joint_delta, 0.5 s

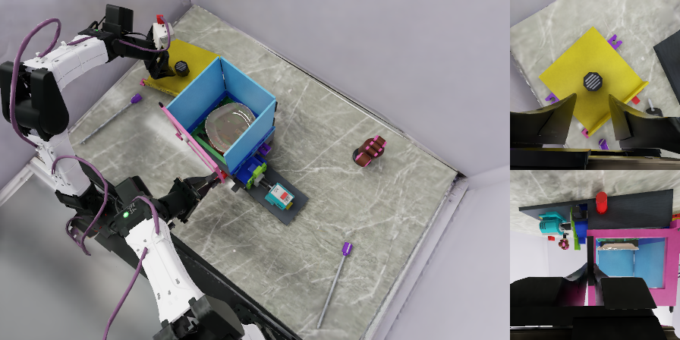R joints 74 115 94 -65 44 -95, 250 36 169, 68 -15 -72, 22 98 0, 12. L joints 21 120 89 -24 36 41, 499 410 81, 63 -39 -67, -53 -85 -1, 68. Camera 201 -149 883, 20 15 -97, 58 -81 0

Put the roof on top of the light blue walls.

R500500500500500500488 L505510512505526508501
